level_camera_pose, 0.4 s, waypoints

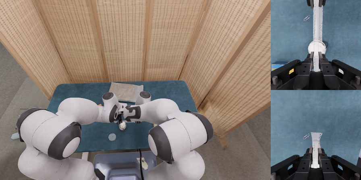R 29 988 513, -14 99 -1, 6 -1 -100, 10. L -93 984 505, 18 98 1, 6 0 -100, 10. Camera 1098, 2 77 64, 100 -2 0
R507747378486599499506499400010 L477746376518598501506500400010

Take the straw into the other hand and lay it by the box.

R507747378486599499506499400000 L477746376518598501506500400044
